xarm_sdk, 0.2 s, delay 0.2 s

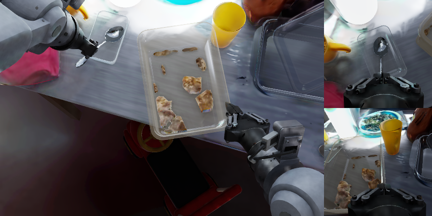R 570 -88 81, 60 40 -70, 42 -90 -16, 2. L 623 249 47, 22 -8 -97, -35 -94 0, 7. Camera 359 -2 811, 22 7 -97, 28 -96 0
right.set_servo_cartesian([570.2, -87.6, 80.9, -167.2, -44.4, 15.8])
right.set_gripper_position(18)
left.set_servo_cartesian([623.2, 249.0, 46.5, 180.0, -13.8, -20.5])
left.set_gripper_position(69)

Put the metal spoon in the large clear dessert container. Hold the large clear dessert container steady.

right.set_servo_cartesian([570.1, -87.9, 80.8, -167.1, -44.4, 15.8])
right.set_gripper_position(0)
left.set_servo_cartesian([623.3, 245.7, 91.9, 179.7, -14.3, -20.5])
left.set_gripper_position(0)
